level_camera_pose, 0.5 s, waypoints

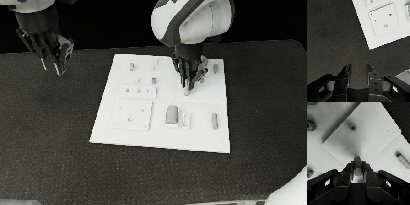R 92 637 660, 2 99 -11, 63 -10 -77, 15. L -229 449 528, 0 100 0, 90 0 -44, 27. Camera 706, -1 74 67, 100 1 0
R523659415502599489563490423015 L443612382500600500590500456027

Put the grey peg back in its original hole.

R523662416503599490563490423000 L443612382500600501590500456027
